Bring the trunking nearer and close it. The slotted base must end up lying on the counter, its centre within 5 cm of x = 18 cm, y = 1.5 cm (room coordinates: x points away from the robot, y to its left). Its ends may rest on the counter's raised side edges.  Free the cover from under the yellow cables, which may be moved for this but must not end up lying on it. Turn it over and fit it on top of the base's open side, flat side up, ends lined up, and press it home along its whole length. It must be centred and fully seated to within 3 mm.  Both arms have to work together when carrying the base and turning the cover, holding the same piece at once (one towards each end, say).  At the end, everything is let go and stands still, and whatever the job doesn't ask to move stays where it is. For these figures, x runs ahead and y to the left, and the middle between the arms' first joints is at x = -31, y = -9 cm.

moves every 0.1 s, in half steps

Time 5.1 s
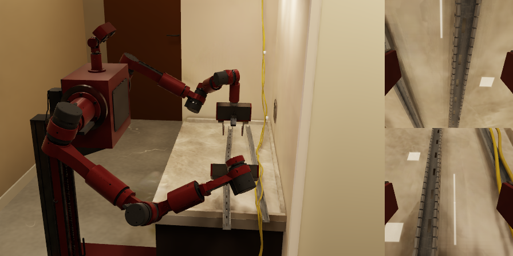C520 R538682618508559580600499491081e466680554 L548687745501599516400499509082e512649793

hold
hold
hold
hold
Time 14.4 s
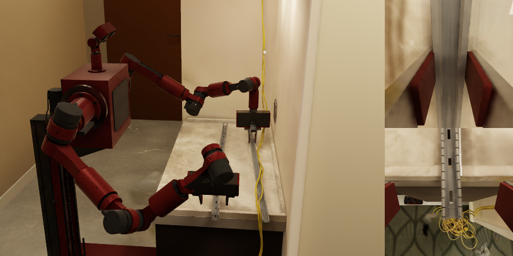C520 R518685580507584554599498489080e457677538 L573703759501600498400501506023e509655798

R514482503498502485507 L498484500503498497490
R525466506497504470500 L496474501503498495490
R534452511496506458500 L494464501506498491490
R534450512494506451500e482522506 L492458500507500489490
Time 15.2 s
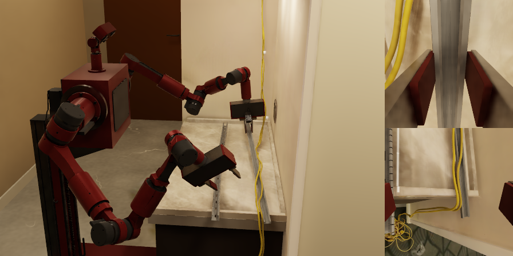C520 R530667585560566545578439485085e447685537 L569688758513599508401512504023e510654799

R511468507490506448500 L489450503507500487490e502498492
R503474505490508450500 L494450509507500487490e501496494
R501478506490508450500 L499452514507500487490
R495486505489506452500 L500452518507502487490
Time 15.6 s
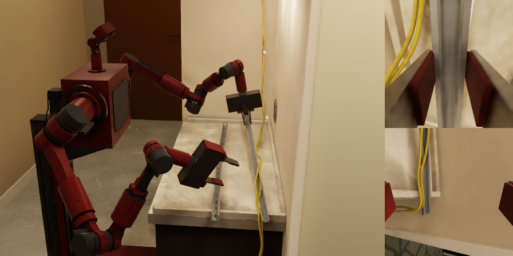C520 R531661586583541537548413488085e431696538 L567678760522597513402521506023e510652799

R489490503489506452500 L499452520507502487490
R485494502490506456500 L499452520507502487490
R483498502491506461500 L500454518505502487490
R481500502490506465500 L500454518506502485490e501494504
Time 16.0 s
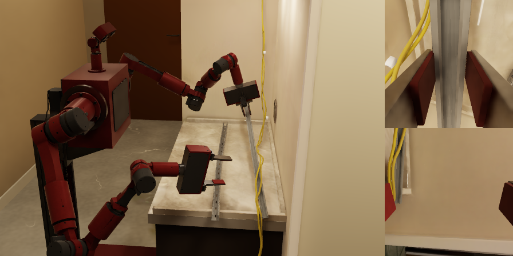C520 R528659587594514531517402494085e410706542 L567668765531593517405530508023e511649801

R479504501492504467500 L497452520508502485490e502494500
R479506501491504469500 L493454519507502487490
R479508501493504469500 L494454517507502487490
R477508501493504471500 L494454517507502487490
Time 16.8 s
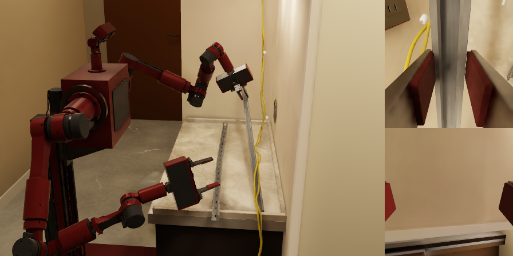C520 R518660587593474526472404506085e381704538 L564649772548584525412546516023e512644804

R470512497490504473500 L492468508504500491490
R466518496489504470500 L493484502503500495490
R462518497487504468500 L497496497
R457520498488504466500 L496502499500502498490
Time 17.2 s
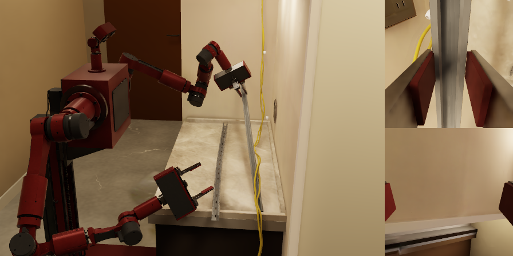C520 R510664586586456526451414515085e377699530 L563646772552582526414549517023e512644803

R453522497488506464500 L493504502
R450528496486506464500e488510514 L491504504500504500490e497518497
R445530497486506464500 L491504504500508500490e497518497
R441534498484506465500 L491506504500508500490
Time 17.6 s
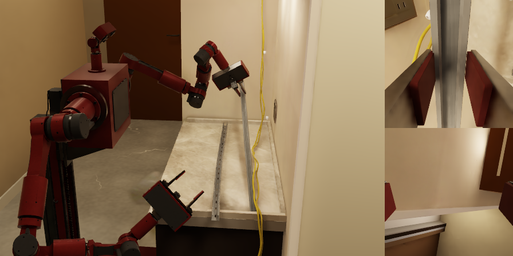C520 R501668585574438527433430524085e376700532 L561646773553581525415550520023e511646803

R439536495484504465500 L491504504500508500490
R435540494484504463500 L491504504500508500490
R433542496484506463500 L491504504500508500490
R429544495484506463500 L491492504
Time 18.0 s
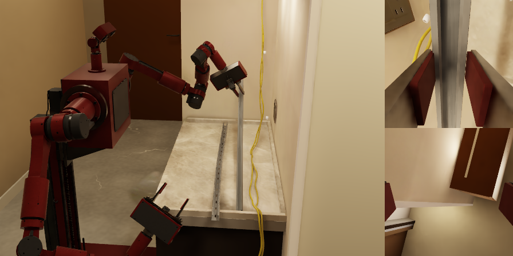C520 R487677584557424532418454534085e377703535 L559646773555581522417550524023e511647806

R426546492484504463500 L489480503498504500490
R424550492484504463500e509522531 L489474503
R421552493484506463500e511522531 L489472501496500501490
R425548494485506468500 L492472500
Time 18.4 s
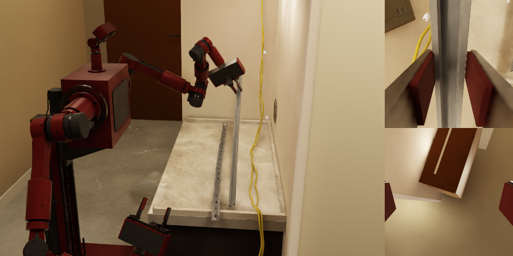C520 R468688582533415541411486542085e380707541 L557642774554582519417549525023e511645805

R462526497492502484500e506506508 L496484499e503484503
R464526495491502485500 L496484501
R462526497491502485500 L496484501
R472520497495502488500 L496486501
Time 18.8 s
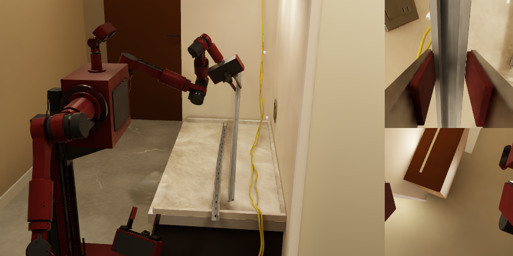C520 R460694581525415546411498545085e381708542 L556639774554582519417549525023e512642805

R488508499498502493500 L498494500
hold
hold
hold
R500514498502500500500 L500502498
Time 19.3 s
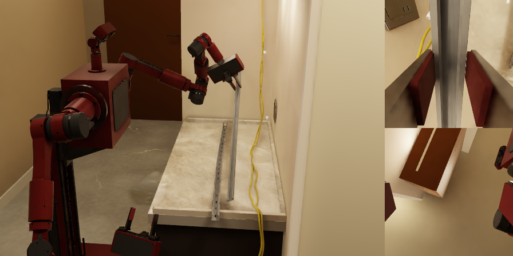C520 R459695581523414546411500545085e382709543 L556638774554582519417549525023e512642805

R503528495504502499500 L499502494500502502490
R505532495505504497500 L498512475498506510490
R505532497505504497500 L498524456498508516490
R502518499 L498532442499510520490
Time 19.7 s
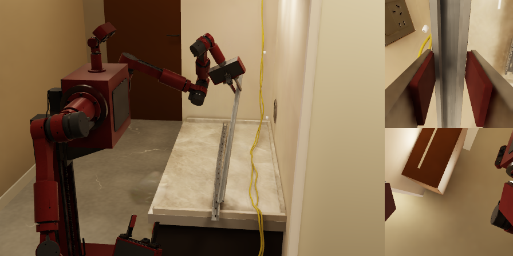C520 R460701580523413543412500547085e386712548 L555642768548586516414542528023e512642800

R500504500 L495536437499510522490
L492542438499510522490
L492546440499512522490
L491552446499512522490
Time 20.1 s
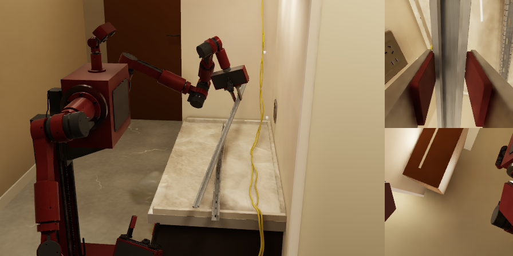C520 R460702580523413543412500547085e387712548 L554650756535593512411529535023e513643791

L490556450497510522490
L486560455497510522490
L483562459499512522490
L480566462499512522490
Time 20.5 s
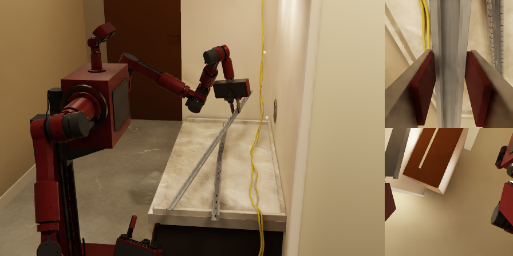C520 R460702580523413543412500547085e387712548 L552661748522597509410516540023e512648786

L479570462499510522490
L478566464499508520490
L477558468498508518490
L483542477499506512490
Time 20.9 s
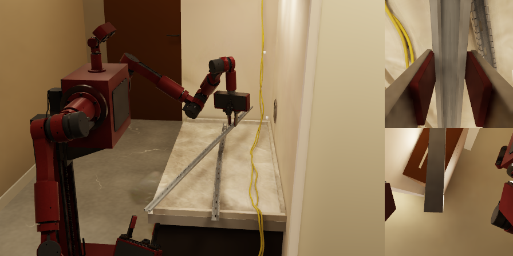C520 R460702580523413543412500547085e387712548 L547675740506600507411502546023e510655782

L489526485500504508490
L496512493
L499504498
hold
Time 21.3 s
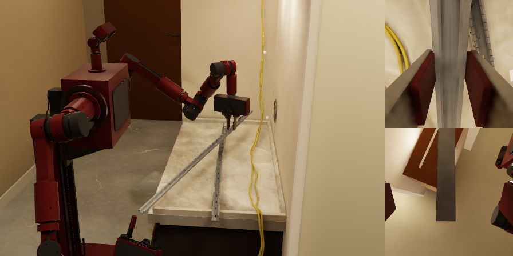C520 R460702580523413543412500547085e387712548 L546678739503600507412500547023e509656781

hold
R502490500500500500491
R502480500500500500491
R502460500500500500473
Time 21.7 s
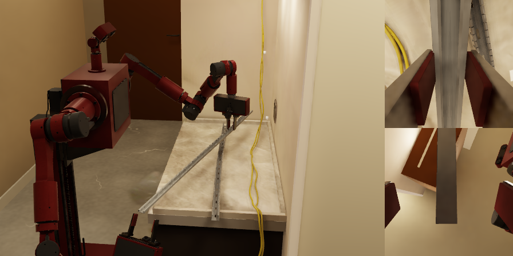C520 R461698580522412543412500547069e385711547 L546678739504600507412500547023e509656781

R500442500500500500476
R499452498500500500486
R499468498500500500492
R500480498500500500494
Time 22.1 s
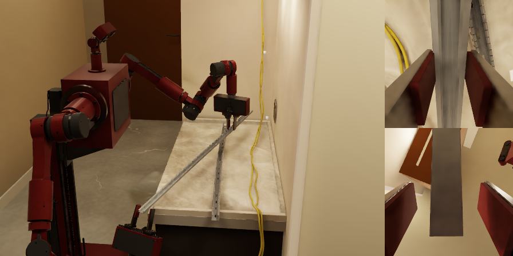C520 R461689580522412543412500547048e381708543 L546678739504600507412500547023e509656781

R500488500
R500496500500500500460
R500498500500500500460
R500500500500500500477
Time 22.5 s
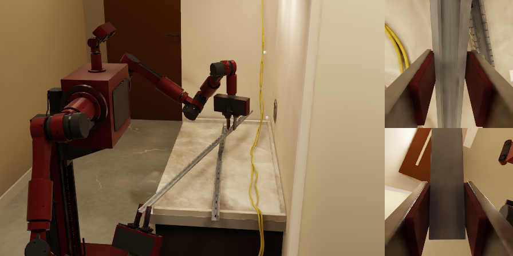C520 R461688580522412543412501547023e380708542 L546678739504600507412500547023e509656781

R500500500500500500478
R500500500500500500478
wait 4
L500500500500500500527
L500500500500500500527
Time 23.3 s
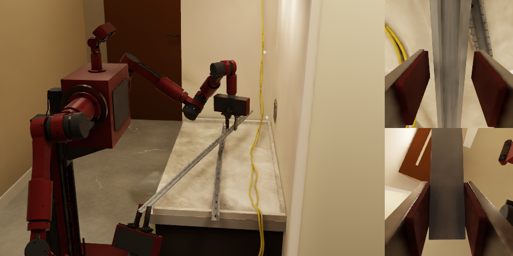C520 R461688580522412543412501547023e380708542 L546678739504600507412500547042e509656781

L500500500500500500515
hold
hold
hold
R507494504 L507490504499500496534
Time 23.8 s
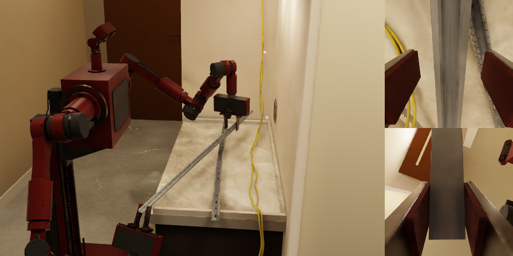C520 R461688580522412543412501547023e380708542 L546678739504600507412500547050e509656781

R517486506502498500490 L512480509498500493534
R526474511 L519462515492502475512
R534468514505498497490 L525448523485502459500
R535464517505498497490 L524444527485500453500
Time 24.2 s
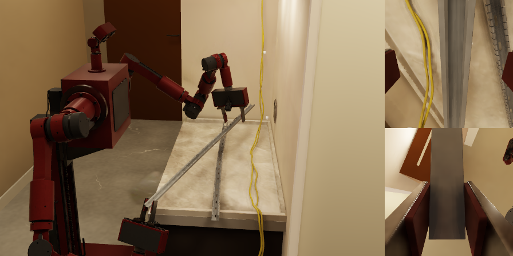C520 R466683582521412541411500546023e383708543 L550668742525597499415523548084e509657788

R536462519505498497490 L520442526485500451500
R531464518 L517442525483502451500
R527464517504496499490 L513444524483500451500
R525466514504496499490 L508444525483500451500
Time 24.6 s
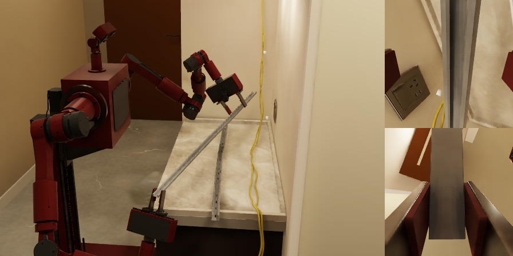C520 R472676586520410539410499544023e387709544 L553657746555583489428554544084e507661798

R521468515505498497490 L504446524485502453500
R517468514505498497490 L499448522485502453500
R515468514505498497490 L495448521485502451500
R509470513505498497490 L491452520485502453500
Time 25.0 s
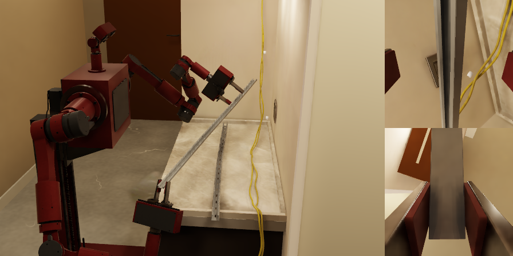C520 R476670589518409537410500543023e391711545 L553645750580556479454581537084e502668810

R505472512504496499490 L487456518484502455500
R503474511504496499490 L486460515486502455500
R501476511e501508515 L484462515488502458500
R496478509503498497490e496506516 L480464514487504460500
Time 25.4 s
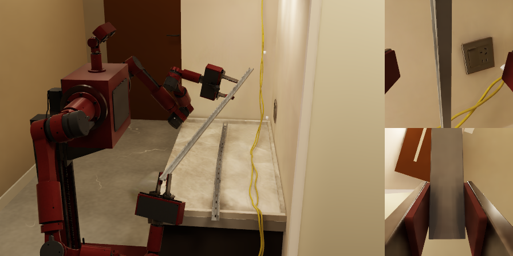C520 R477664591516408535409500541023e392711547 L551635753593523473484595528084e491681819

R492478508505498497490 L476464513486504457500
R496488507e499502504 L486482507493502478500e443560496
R500496502e500500500 L495502503e479534470
Re500500500 Le490524465
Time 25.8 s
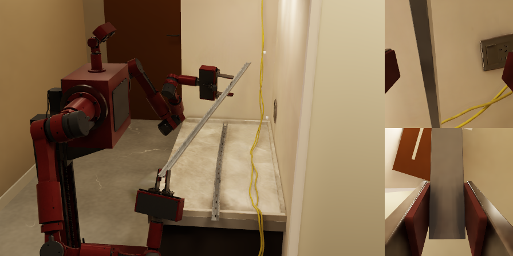C520 R476661592514407533408500540023e392712548 L548631754595505470502597523084e479693819

hold
hold
hold
hold
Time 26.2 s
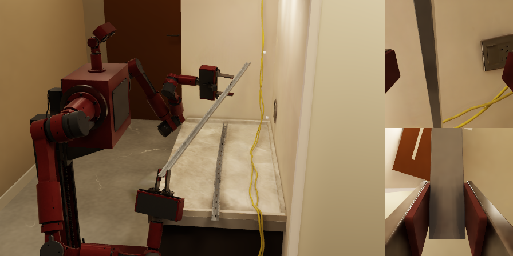C520 R476661592514407533408500540023e392712548 L548631754595505470502597523084e478695817

hold
R502502500 L502500500497500495500
R506502499 L502500500498500491500
R511502499 L501500502496500484500
R515502499500498500490 L503496503491500477500
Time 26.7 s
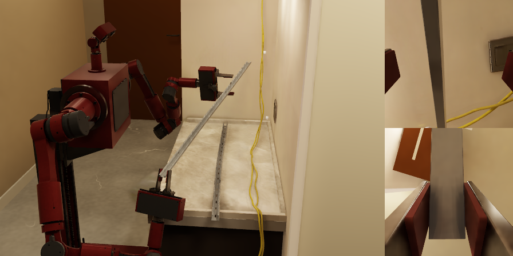C520 R478661592514407533408500539023e393712549 L548630754595495469511598519084e471700818

R515502499502496499490 L501500504490502475500
R513502499 L497498503490502473500e418538525
R508500500 L493498504490502473500e421534518
R506498499502498500490 L489494503492502473500
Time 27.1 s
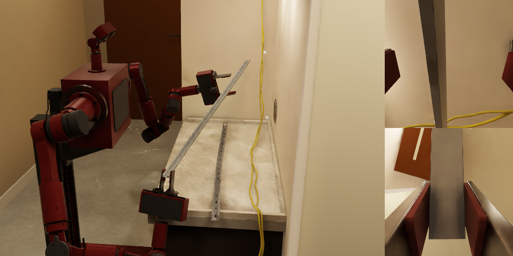C520 R480661592513406532407500538023e396713550 L547628755591474469531595511084e455708821

R504496501 L486492505492502473500
R500496500500498498490 L484492506490502473500
R496494501500496498490 L480492505490502473500
R494492501 L476492504492502473500
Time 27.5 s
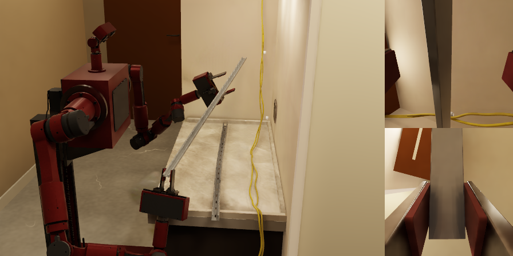C520 R480660592512406531407500536023e396713550 L543625756583454470549587503084e439716811

R491492502502498500490 L474492504492502475500
R489490501 L474490504492502475500
R485488501502498499490 L472488504493502478500
R483488502 L468488504493502478500e453506373
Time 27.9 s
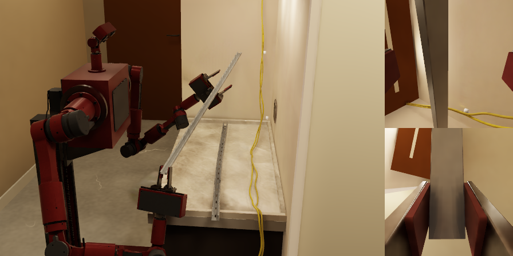C520 R477658593511405530406500534023e395713549 L538622757573438472564577497084e427721788

R477484503502498500490 L462484505492502473500
R473482502502496500490 L457482506490502473500
R460476505 L438470508488504466500
R447468506502496499490 L424462508487506460500
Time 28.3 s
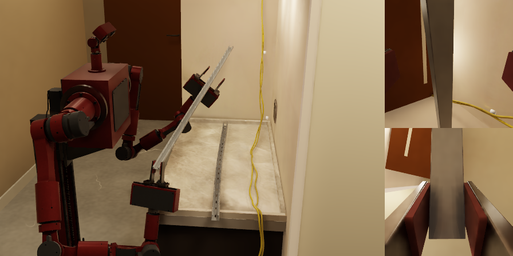C520 R470653594510405529405500532023e388711547 L526616759555420476580559490084e422718763

R433462506 L409456511486508457500
R426456507502496499490 L399450510486508455500
R420456507e429484495 L397450510486506457500
R418456507502496500490e425482496 L397450510487506462500
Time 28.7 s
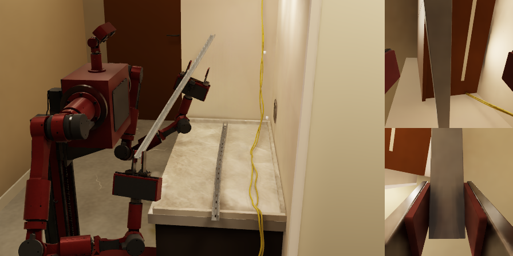C520 R454644595508404528404500529023e375708545 L506606761528405483593531480084e421715752

R416454508502496500490 L395450509490508465500e500496490
R416454508 L395448507492506465500e505498495
R426460507502498499490 L408456506493506469500
R435466507 L420462505494506476500
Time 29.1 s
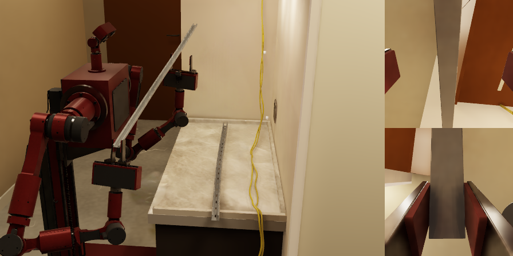C520 R437635597507404526404501528023e362702542 L486595763504401489596507474084e423714749

R456476504500498500490 L444476503496502484500
R475486502 L465488500499500489500
R489494501e485498509 L484496498
R496498501e491502512 L495500497
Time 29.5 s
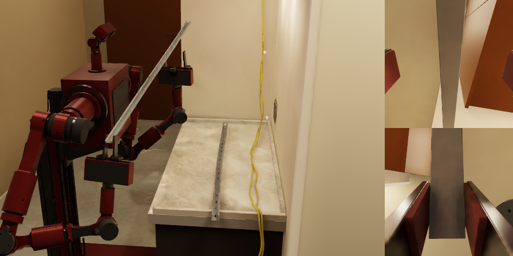C520 R432632597507404527404500527023e358699541 L480592764497400491596500473084e424713747

L499502498
L499504498
L499504498
L499504498
hold
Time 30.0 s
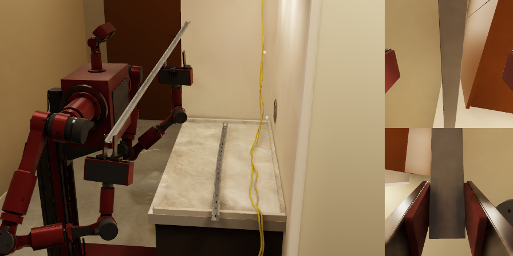C520 R432632597507404527404500527023e357699541 L479592764497400491596499473084e424713747

hold
hold
hold
L500492500498500501491
L501484502498500501491
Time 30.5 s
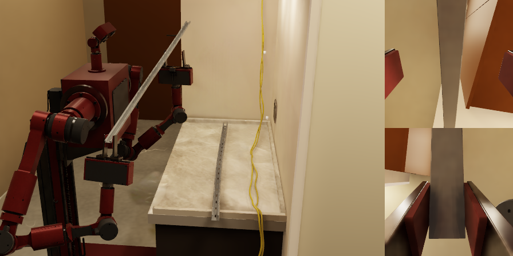C520 R432632597507404527404500527023e357699541 L480591764497400492596500473077e424713747

L502472507498500501475
L502462507496502501477
L501468506496502499484
L501478504498500500490
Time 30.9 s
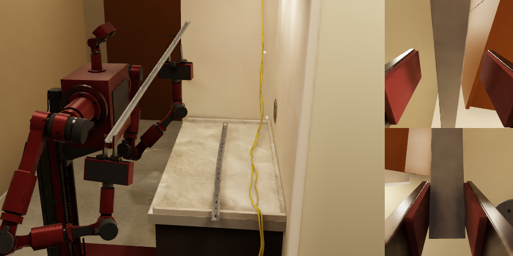C520 R432632597507404527404500527023e357699541 L480585765498400494596500473047e428712745

L501488502500500500460
L500496500500500500460
L500500500500500500477
L500500500500500500478
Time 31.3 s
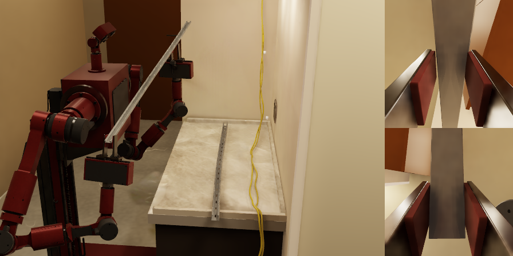C520 R432632597507404527404501527023e357699541 L480584765498400494596500473023e430711745

L500500500500500500477
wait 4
R510504494501498504490 L507508496501498504490
R521510489502496509490 L517514490502496509490
R545518474505492522490 L538530479503494521490
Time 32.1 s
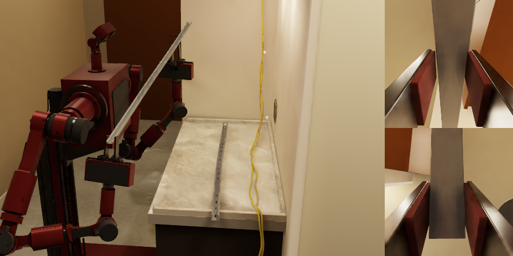C520 R435633595511404525403495525023e357698540 L482586764503400493597504474023e427711745

R565526462506488532490 L557544471504490532490
R579534456506486541490 L570558466506488541490
R588538452507486545490 L577566463507486545490
R590538452507486547490e483472475 L577570463509486548490
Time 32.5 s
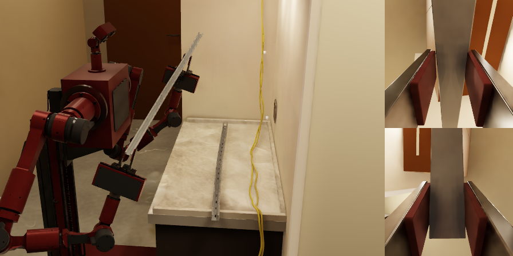C520 R450639587534409523406469516023e355694535 L495596757529405490594530483023e414711742

R585538455507486547490e484468473 L572568466506486549490
R580538460507486547490 L567566469507486547490
R577536463505488547490 L564566473507488547490
R565530469505490540490 L553558476506490543490
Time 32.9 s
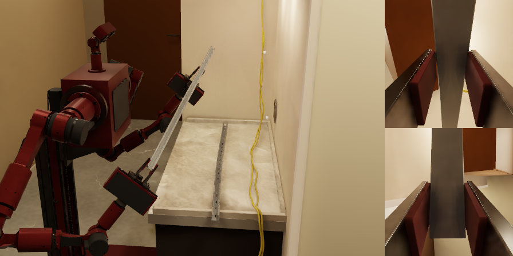C520 R470648577564427524424435504023e353685527 L512611750564424490576565496023e401709740

R556526475505490536490 L544550482505490536490
R546522480504492532490 L536542486504492532490
R539518483504494528490 L530536487504494528490
R534516486503494523490e498476483 L526530488503496523490
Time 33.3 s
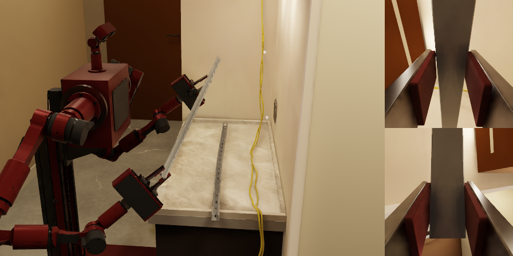C520 R479653573577442525440420498023e353678521 L519620747580440492560580501023e400714750

R530514487503494521490e500476484 L523528489503496521490
R531516489503496523490 L523528489505496522490e547522553
R531516489502494525490 L523530491503496523490
R531516489502494527490 L523532491502496527490
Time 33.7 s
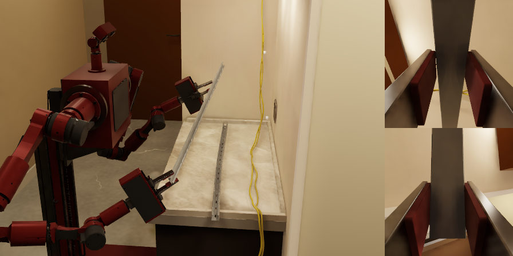C520 R487656570586457528457410494023e354671516 L525628745590457495543590506023e410719762

R534516488504494528490 L525534492503494530490
R535516490503494530490 L527536490503496530490
R535520490503494532490 L526538494503494530490
R535518492504494532490 L524536494503494532490
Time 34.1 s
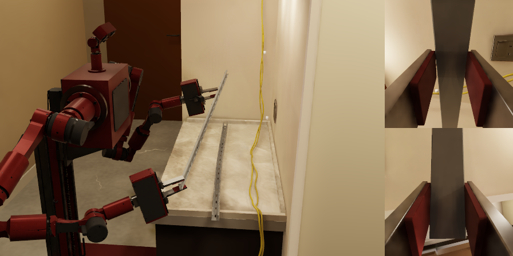C520 R494661568592477531479403490023e357663510 L530636744598479498521597510023e418718755

R535520492504492534490 L524538496502494533490
R534518494504492536490 L523540497502494535490
R534518494504494536490 L523540499501494537490
R528514496503496530490 L518530500501496529490
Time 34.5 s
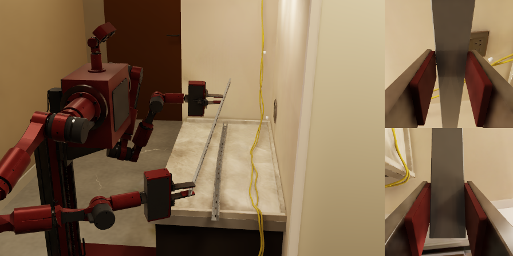C520 R501665567594501535506401487023e363655504 L535644744600505502495599513023e426711741

R521508497501496523490 L513524499501496523490
R515504499500496516490 L508518500500498516490
R511500499500498510490 L506512501499498512490
R508502500500498508490 L506510501500498510490
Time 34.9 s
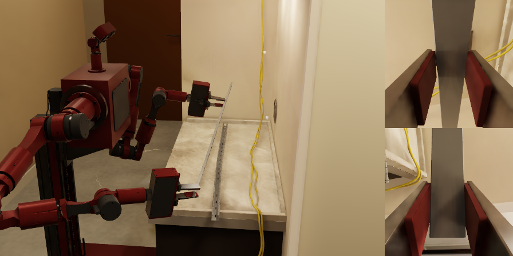C520 R504667567592512537518403486023e368650501 L537648744598517504483598514023e430706734

R508502500500498508490 L504510501502498509490
R511500499500498508490 L504510501500498508490
R508502500502498509490 L506512501500498510490
R510504500501498513490 L506516501501498515490e514472466
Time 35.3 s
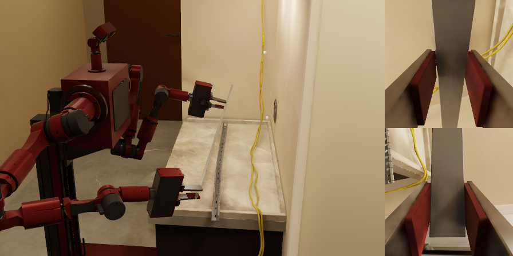C520 R506668567591517538524404486023e371649499 L538650744597523506477596514023e433704731

R514506501502498519490 L507520504502498519490e521468466
R517508504503496523490 L507524506501498523490
R517510504502496527490 L509526506502496527490
R517510506502496527490 L509528506502496527490
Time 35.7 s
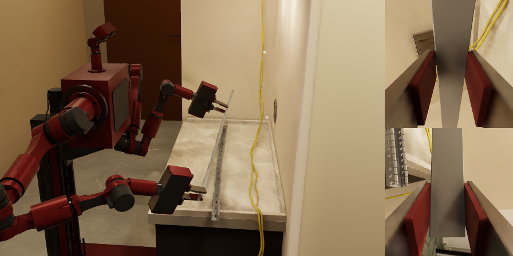C520 R508671568585532541541410485023e377654500 L539656746591539509460590515023e438696723

R517510506502496525490 L507526506500498527490e557472493
R516510510502496525490 L506526508502498527490e565478506
R516508510502496525490 L506524510502496527490
R514508512502496527490 L503526511502496527490
